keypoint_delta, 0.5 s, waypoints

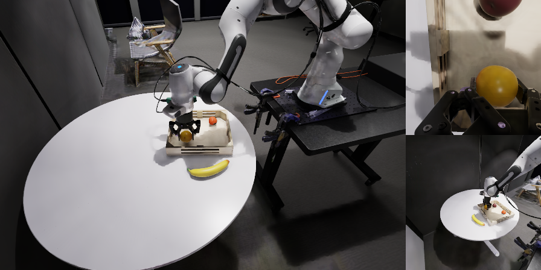R -79 662 690, 1 100 -2, 100 -1 5, 56. Camera 701, 0 68 73, 100 0 0

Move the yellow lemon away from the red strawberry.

R494512497536498509457500504
